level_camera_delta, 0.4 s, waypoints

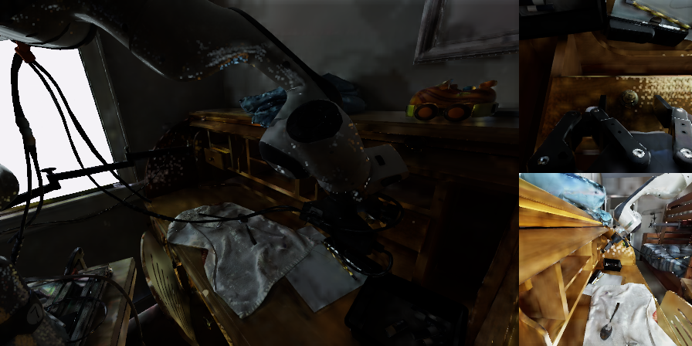R 245 285 425, 53 73 43, -63 0 78, 54. Camera 490, -2 35 94, 100 6 0

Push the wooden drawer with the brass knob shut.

R475476478495500505499
